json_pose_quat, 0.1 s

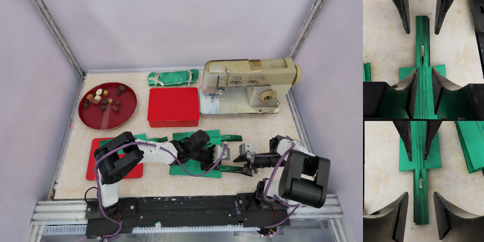R 138 -217 50, 13 88 -45, 99 -14 0, 41. L 146 -146 48, -14 -84 -53, -99 15 2, 22. Camera -168 6 954, 51 0 -86, -4 -100 -2
{"right": {"position": [0.138, -0.217, 0.050], "rotation": [0.343, -0.643, -0.558, -0.396], "gripper": 0.041}, "left": {"position": [0.146, -0.146, 0.048], "rotation": [0.372, 0.575, -0.660, 0.309], "gripper": 0.022}}

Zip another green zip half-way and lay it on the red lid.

{"right": {"position": [0.139, -0.218, 0.050], "gripper": 0.042}, "left": {"position": [0.149, -0.149, 0.050], "rotation": [0.373, 0.574, -0.656, 0.318]}}
